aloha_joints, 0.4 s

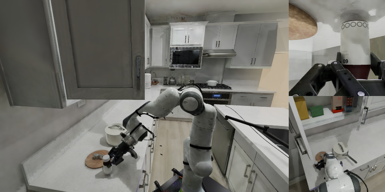R joints 49 -4 -19 -148 97 135 -137, 381 370 75, 7 86 -51, -100 9 2, 47. Camera -312 622 723, 75 -60 -27, -62 -78 0
[0.861, -0.073, -0.338, -2.579, 1.689, 2.362, -2.386, 0.54]

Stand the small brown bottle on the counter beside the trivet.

[0.857, -0.011, -0.349, -2.568, 1.763, 2.308, -2.483, 0.09]
